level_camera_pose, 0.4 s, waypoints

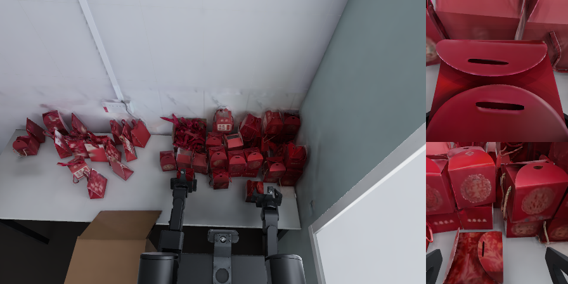R 294 1205 544, 4 37 93, 100 1 -5, 99. L -131 1323 656, 5 64 77, 100 -1 -6, 98. Camera 1385, 2 82 57, 100 -2 0
R573801386504537593600501495099 L467831414505564577600499494098

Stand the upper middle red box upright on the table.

R561794397488551585599506510099 L468828411505564577600500493100
